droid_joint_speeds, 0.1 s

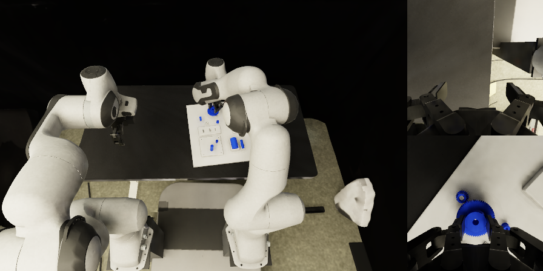R joints 3 32 8 -109 -8 140 16, 617 -129 60, -1 -1 -100, -70 -71 1, 31. L joints -1 -40 1 -154 1 112 44, 324 250 297, -4 1 -100, -100 0 4, 85. Camera -182 -46 1140, 50 -2 -86, -3 -100 1

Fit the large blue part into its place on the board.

[0.00, 0.02, 0.00, 0.02, 0.00, 0.01, 0.00, 1.00, 0.00, 0.00, 0.00, 0.00, 0.00, 0.00, 0.00, 0.00]
